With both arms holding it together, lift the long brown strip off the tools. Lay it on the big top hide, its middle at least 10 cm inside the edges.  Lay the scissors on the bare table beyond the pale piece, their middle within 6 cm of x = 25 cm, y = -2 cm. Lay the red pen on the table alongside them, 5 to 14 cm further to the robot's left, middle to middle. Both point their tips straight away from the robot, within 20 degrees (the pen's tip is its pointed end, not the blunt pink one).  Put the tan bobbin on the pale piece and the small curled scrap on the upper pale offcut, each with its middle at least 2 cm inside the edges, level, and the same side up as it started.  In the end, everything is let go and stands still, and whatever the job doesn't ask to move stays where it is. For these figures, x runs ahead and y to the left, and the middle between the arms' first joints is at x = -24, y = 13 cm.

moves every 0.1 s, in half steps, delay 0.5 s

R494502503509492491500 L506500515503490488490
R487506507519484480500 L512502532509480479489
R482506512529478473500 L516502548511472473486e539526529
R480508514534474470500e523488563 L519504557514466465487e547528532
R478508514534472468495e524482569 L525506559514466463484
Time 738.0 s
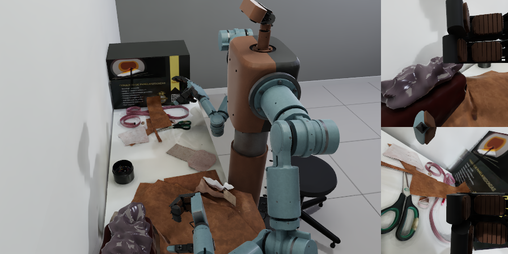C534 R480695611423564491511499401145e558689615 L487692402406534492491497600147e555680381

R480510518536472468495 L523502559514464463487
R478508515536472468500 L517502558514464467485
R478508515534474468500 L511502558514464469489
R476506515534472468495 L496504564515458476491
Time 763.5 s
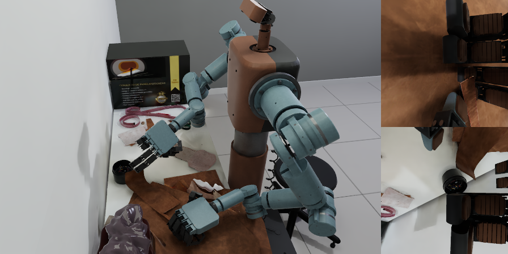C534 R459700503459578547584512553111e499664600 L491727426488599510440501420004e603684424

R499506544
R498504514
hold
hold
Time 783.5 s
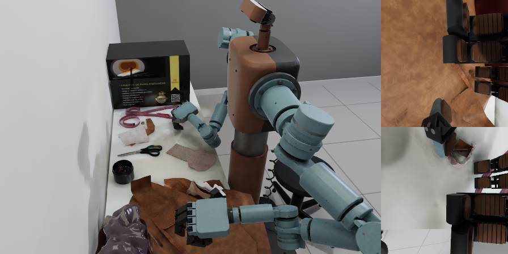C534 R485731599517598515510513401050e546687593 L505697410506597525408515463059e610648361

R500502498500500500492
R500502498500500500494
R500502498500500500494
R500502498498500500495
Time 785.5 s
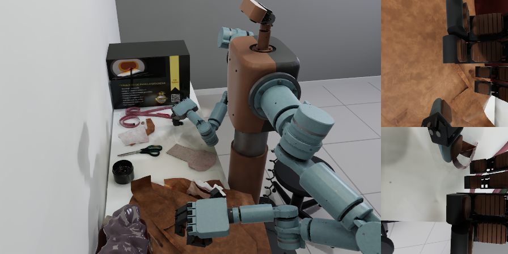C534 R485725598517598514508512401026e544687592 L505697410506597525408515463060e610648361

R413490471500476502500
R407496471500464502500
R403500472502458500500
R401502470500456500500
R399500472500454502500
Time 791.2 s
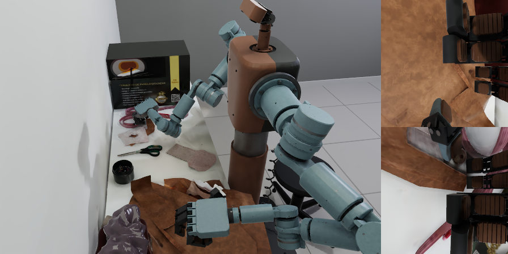C534 R433733609515598509511507401024e508666579 L505697410506597525408515463060e610648361

R500494500e500514514
R500482500e520542539
R500474502e521542541
R500466502
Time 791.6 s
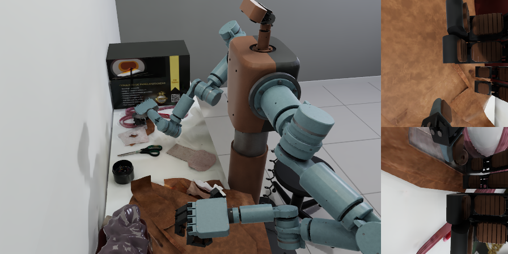C534 R433733608516598509511507401017e508667579 L505697410506597525408515463060e610648361

R500458502
R500476504
R500496502
hold
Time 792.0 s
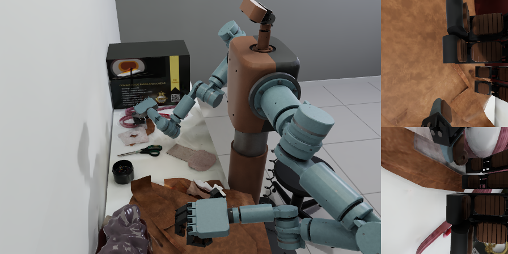C534 R433728607516598509512507401017e510672584 L505697410506597525408515463060e610648361

hold
hold
hold
R512494485
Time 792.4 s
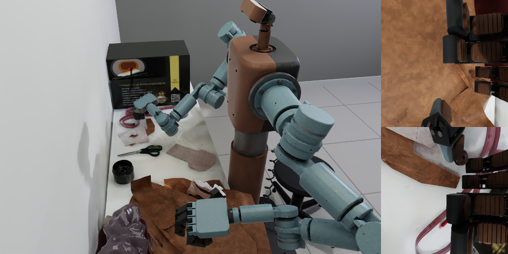C534 R433724607516598508512507401017e513675587 L505697410506597525408515463060e610648361

R526490469
R540490448500494500500
R552488436500486500500
R564494421498470500500
R569498414498458500500
R577500411498450500500
R577500413500448502500
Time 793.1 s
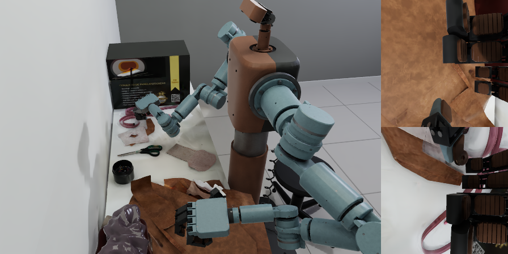C534 R438723602516598509513507401017e518677587 L505697410506597525408515463060e610648361

R579502411500448500500e579522550
R577500413500448498500e565514550
R577500413500446500500
R577500413500448500500
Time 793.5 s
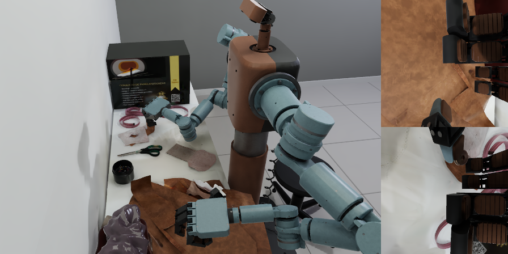C534 R453721583512598513541507409017e535684590 L505697410506597525408515463060e610648361

R565506425500460500500
R558510434500470500500
R542512453502484500500
R526516471
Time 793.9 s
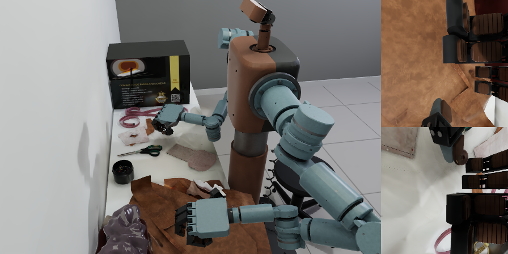C534 R469720563506598517574507433017e551688598 L505697410506597525408515463060e610648361

R512510485
R502500496
hold
hold
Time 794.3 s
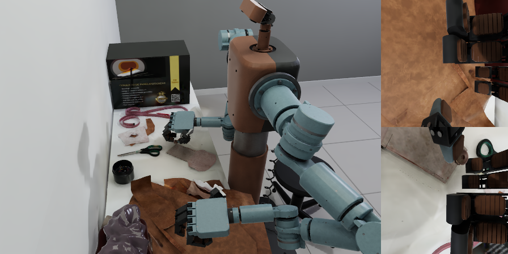C534 R482723548502598518588507453017e558689602 L505697410506597525408515463060e610648361

hold
hold
R500512500500498500500
R500526500
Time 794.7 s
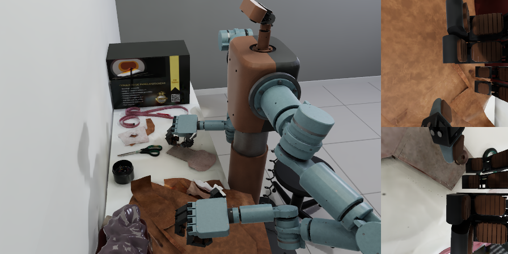C534 R483724547501598519588508453017e558688601 L505697410506597525408515463060e610648361

R500532504
R500536502500498498500
R500526502
R500516502
R500508500500500500507
R500502500500500500507
R498498502500500500511
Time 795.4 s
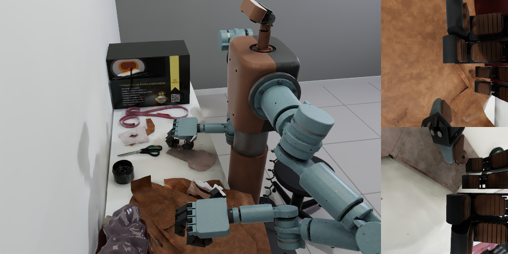C534 R483730546502598518588506454017e558688601 L505697410506597525408515463060e610648361

R500498502500500500509
R500492500500500500511
R500486500500500500508
R498476504500504500505
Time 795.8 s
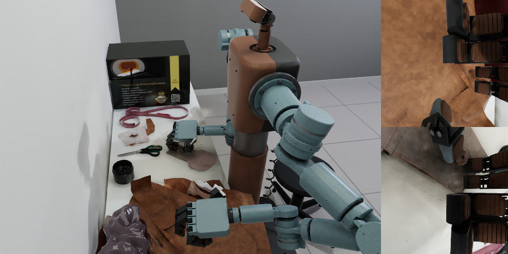C534 R483732547502598518589506454021e558688601 L505697410506597525408515463060e610648361

R497466510500506500500
R488472537496522502505
R478480562492536501505
R472488581492546499508
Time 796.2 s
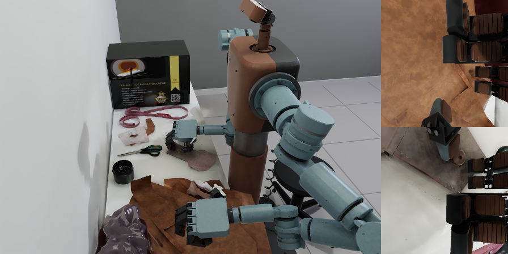C534 R483730546502598518589506454035e558688601 L505697410506597525408515463060e610648361

R469492593490552499506
R468494595490554499508
R466494597492554499506
R466492597492556499508
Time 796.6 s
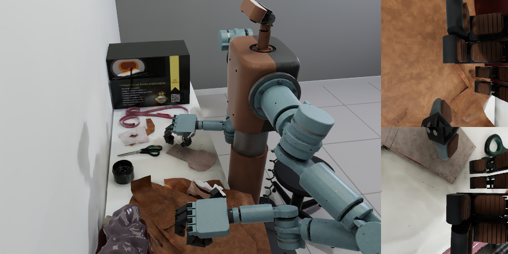C534 R481725555504599516580506441040e558688600 L505697410506597525408515463060e610648361

R466492597492556499506
R465492594492556501508
R465492594492554501506
R466492597490554499507
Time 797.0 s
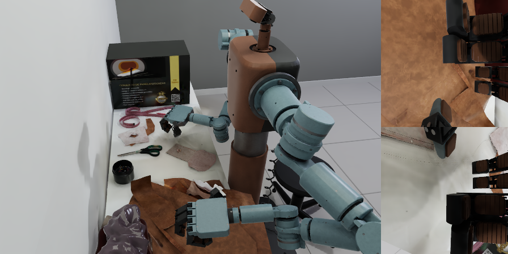C534 R474723576509599506550500414049e553688596 L505697410506597525408515463060e610648361

R467494593490552501505e416486512
R472500585494540501505e431490524
R476506580498526500500
R487514561498514500500
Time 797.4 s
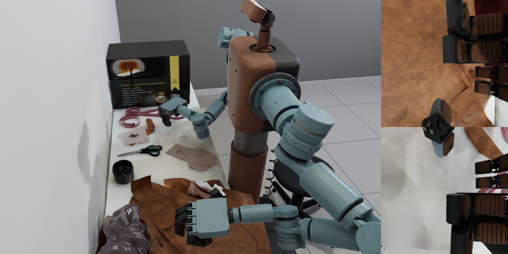C534 R467722597510599495510494401059e541687593 L505697410506597525408515463060e610648361

R493516543
R497508522
R499502506
hold
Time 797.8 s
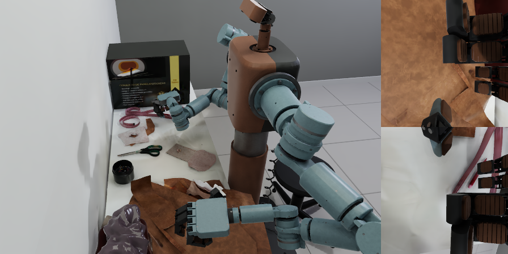C534 R461722615507599487479489403065e528685595 L505697410506597525408515463060e610648361

hold
hold
hold
R496504500500502498490
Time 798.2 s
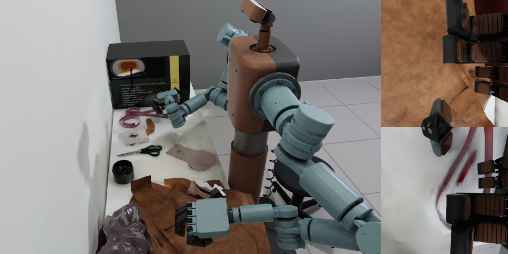C534 R460724621506599487478488403065e527685599 L505697410506597525408515463060e610648361

R492508499500504498490
R490512501502504500485
R490514501502502500490
R496516502
R500520502
R510516503
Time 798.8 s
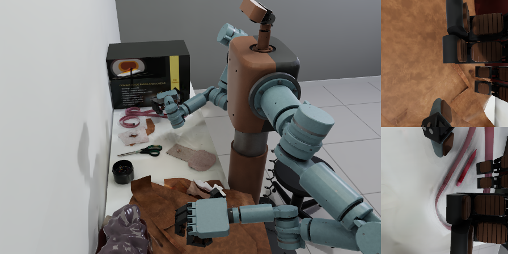C534 R459725622507599487476489404055e525685598 L505697410506597525408515463060e610648361

R521510507
R527504507
R533502508
R535502508
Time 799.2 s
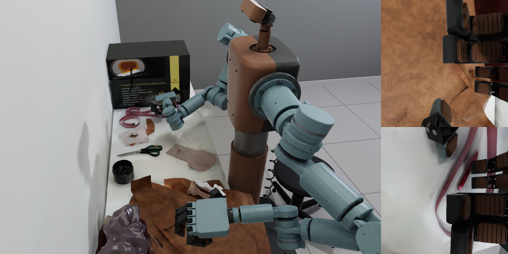C534 R458729622506599488475490404043e525685597 L505697410506597525408515463060e610648361

R535502510
R533500508
R533498508
R523492507
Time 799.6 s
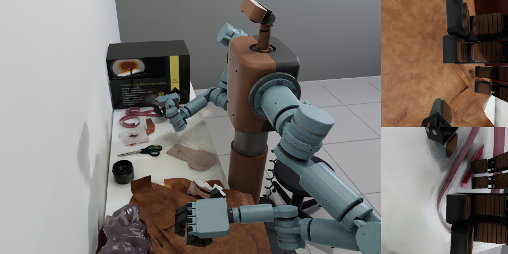C534 R463730623506599487475489404043e529686599 L505697410506597525408515463060e610648361

R513484506
R511486511510500497494
R510492519521500496494
R509498523525498497492
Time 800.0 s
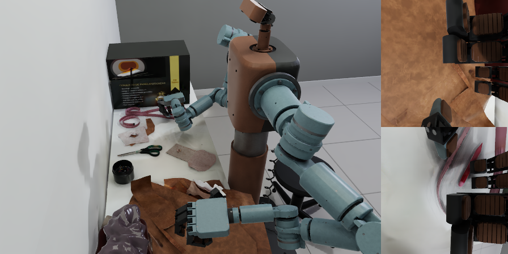C534 R470730624506599487475489404042e535688601 L505697410506597525408515463060e610648361

R509502523527496495495
R507502513515498496500
R502500504
hold
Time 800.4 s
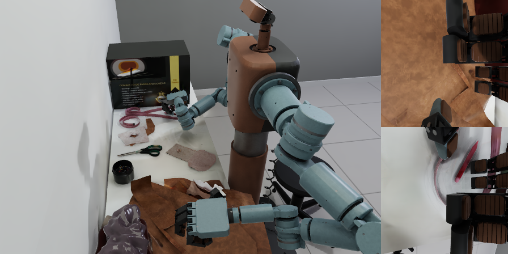C534 R474727627509599494475496403037e537689602 L505697410506597525408515463060e610648361

hold
hold
R500508504
R497514508500504500500
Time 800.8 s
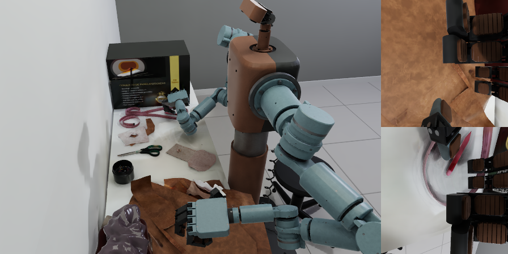C534 R475728630510599506476508403031e537689603 L505697410506597525408515463060e610648361

R497518510500506500495
R495520511500504500495
R497518510
R497516506500502500500
R498512502500502500491
